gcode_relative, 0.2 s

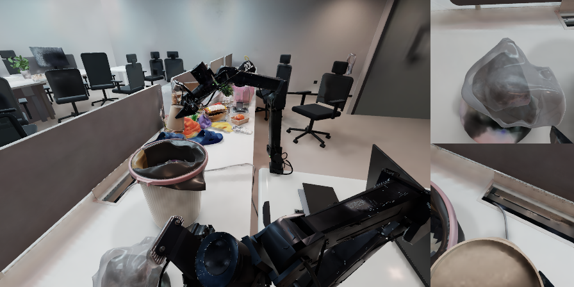R 444 -139 344, 70 38 -60, 46 -89 -4, 62. L 280 361 222, 87 -10 -49, -11 -99 1, 87. Camera 148 523 599, 18 -86 -49, -98 -21 0

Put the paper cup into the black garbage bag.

T1 G91 G1 X7.1 Y27.1 Z10.4 A0.2 B-1.0 C2.8 S59.1
T2 G91 G1 X0.0 Y0.0 Z0.0 A0.0 B0.0 C0.0 S87.8
